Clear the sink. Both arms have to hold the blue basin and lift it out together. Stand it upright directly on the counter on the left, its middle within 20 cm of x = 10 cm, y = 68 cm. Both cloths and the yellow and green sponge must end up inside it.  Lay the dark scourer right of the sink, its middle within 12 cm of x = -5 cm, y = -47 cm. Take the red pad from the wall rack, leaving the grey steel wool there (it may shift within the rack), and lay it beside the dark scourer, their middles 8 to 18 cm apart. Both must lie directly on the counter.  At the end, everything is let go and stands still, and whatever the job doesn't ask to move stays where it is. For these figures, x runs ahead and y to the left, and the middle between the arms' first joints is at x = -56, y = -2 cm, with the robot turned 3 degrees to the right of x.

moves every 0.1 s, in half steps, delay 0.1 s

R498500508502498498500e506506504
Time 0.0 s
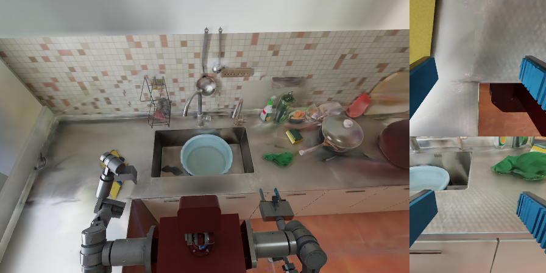C557 R586786345494533594600505505074e590756209 L394787354502600503600498507075e379758312

R489498527510490495500e523526521
R479494551518482491500e542544542
R476492573525476485500e559560565
R480490587529470481500e570564586
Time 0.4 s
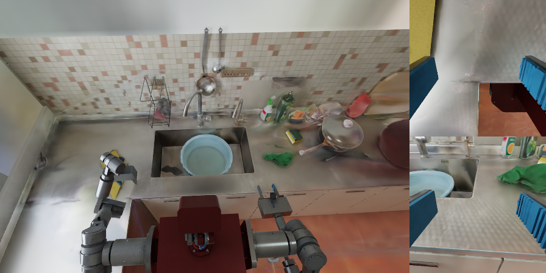C557 R582786354485523596599499516074e597762218 L394787354502600503600498507075e379758312

R485490595529466475500e579560602
R499490600525468473500e582548614
R521492599519470475500e580532618
R543492596515474473500e574518616
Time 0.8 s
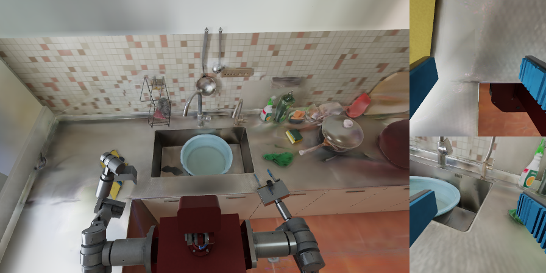C557 R582784375464510593590478537074e613772239 L394787354502600503600498507075e379758312

R556490587509480474500e565504603
R562488573505488478500e556492585
R555484555503494484500e541488562
R538488534500496492500e524492537
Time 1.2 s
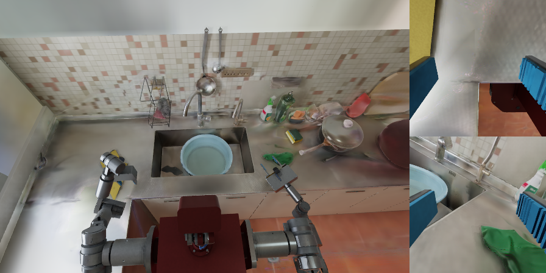C557 R594783390456512589581462545074e624773256 L394787354502600503600498507075e379758312

R515496513e509496514
R504498502
hold
hold
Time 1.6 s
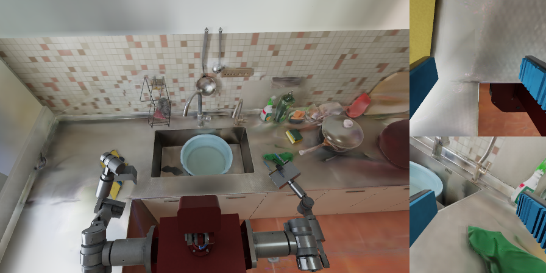C557 R596782392456513589580461546074e626772260 L394787354502600503600498507075e379758312

R504500502
R504500502
hold
R496498504e500500504
R485496511500492498500e501502520
R471494519500484496500e502502542
R461492528498478492500e503500558
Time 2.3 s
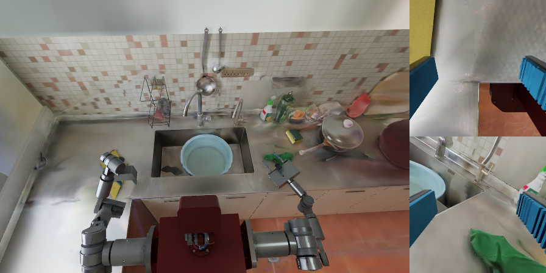C557 R592781394451514586576460550074e627772265 L394787354502600503600498507075e379758312

R456496532495474490500e506496576
R460498534491472486500e508488588
R470506535483472483500e507480596
R488514533475476481500e507468600
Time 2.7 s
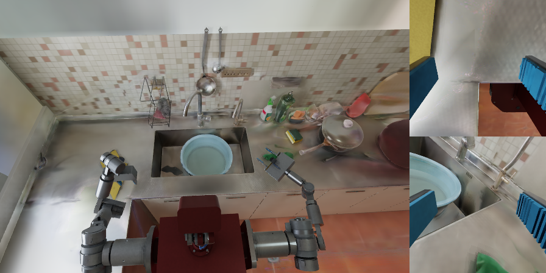C557 R584783401436527572560459569074e628769282 L394787354502600503600498507075e379758312

R510516531469480478500e509458601
R533510526465488478500e509448597
R555508517461496478500e510440589
R570498507459502478500e508434580
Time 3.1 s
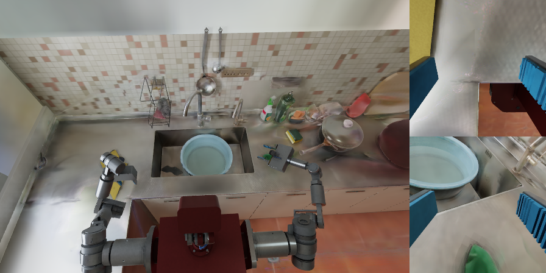C557 R589787406436554554547472584074e630760302 L394787354502600503600498507075e379758312

R580490498457508480500e509432571
R579482490461512484500e507434556
R573476484465516486500e508440544
R561474481470516491500e506448532
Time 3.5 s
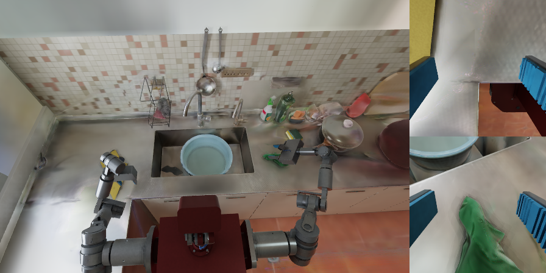C557 R606784403448576539552492585074e631747315 L394787354502600503600498507075e379758312

R545478482478512493500e505460522
R527488487486506495500e501476512
R510494497e500492506
hold
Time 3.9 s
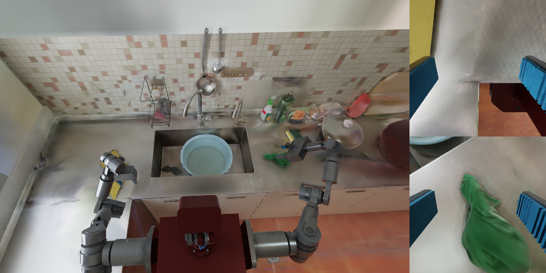C557 R613782401453582533557500582074e632740319 L394787354502600503600498507075e379758312

hold
hold
hold
R487542511502500502500e490516500
R465624524502498502500e468542500
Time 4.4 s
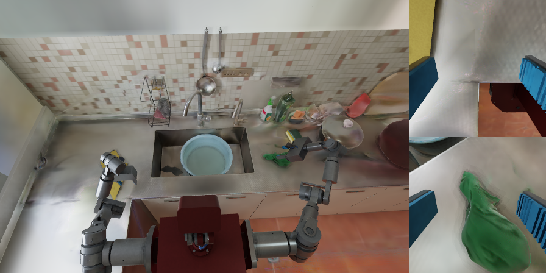C557 R612784402453581534557499582074e631742319 L394787354502600503600498507075e379758312

R463642518500496500500e464544502
R482576503e480520501
R496514500
hold
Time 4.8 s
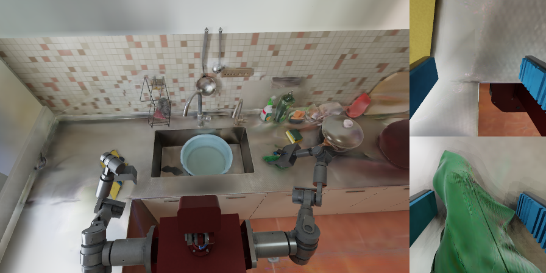C557 R607804404452582531555500584074e626747319 L394787354502600503600498507075e379758312

hold
hold
hold
R500500500500500500460
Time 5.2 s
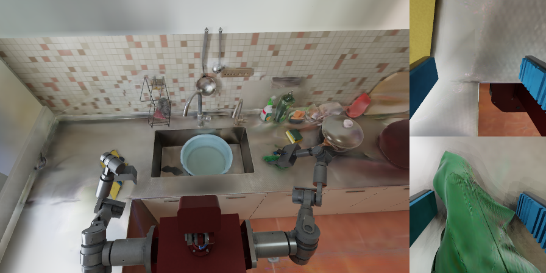C557 R607804404452582531555500584074e626747319 L394787354502600503600498507075e379758312

R500500500500500500460
R500500500500500500460
R500500500500500500460
R500500500500500500463
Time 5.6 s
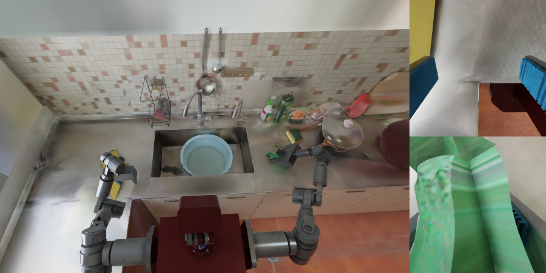C557 R607804404452582531555500584036e626747319 L394787354502600503600498507075e379758312

R500500500500500500465
R500500500500500500465
R500500500500500500466
hold
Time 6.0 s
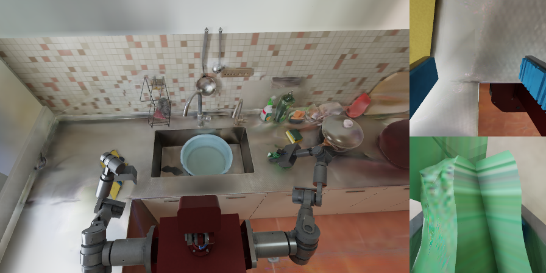C557 R607804404452582531555500584035e626747319 L394787354502600503600498507075e379758312

hold
hold
hold
hold
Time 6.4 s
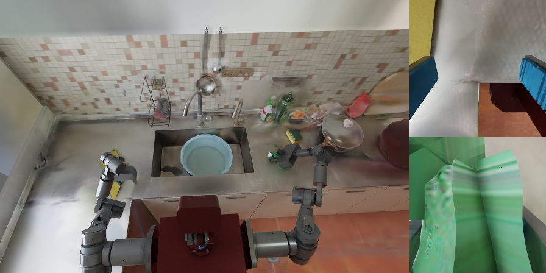C557 R607804404452582531555500583035e627747319 L394787354502600503600498507075e379758312

R494472504e504490504
R482410505e514472507
R470372499e520462507
R474400493e516468505
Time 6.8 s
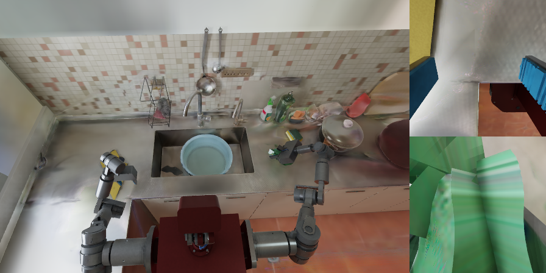C557 R603787404452582532556500583035e628744320 L394787354502600503600498507075e379758312

R488460495e506486502
R498494498
hold
hold
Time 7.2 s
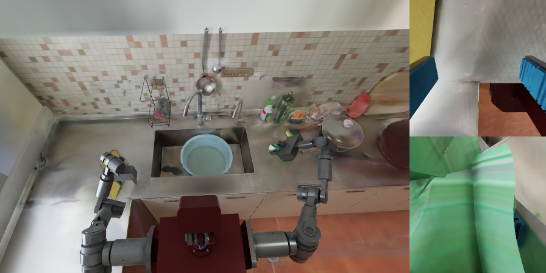C557 R602782404452581532555499583035e630741320 L394787354502600503600498507075e379758312

hold
hold
hold
hold
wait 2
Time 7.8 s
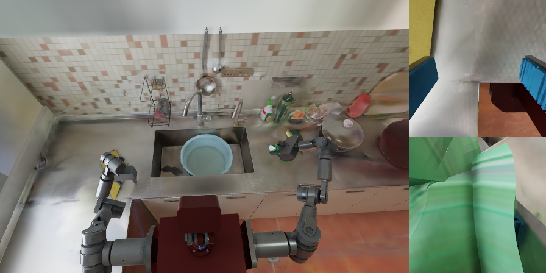C557 R602782404452581532555499583034e630741320 L394787354502600503600498507075e379758312

hold
hold
hold
hold
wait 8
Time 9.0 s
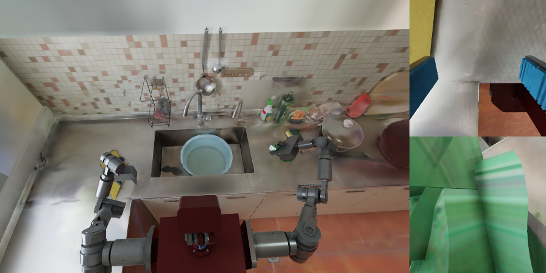C557 R602782404452581532555499583034e630741320 L394787354502600503600498507075e379758312

hold
hold
hold
hold
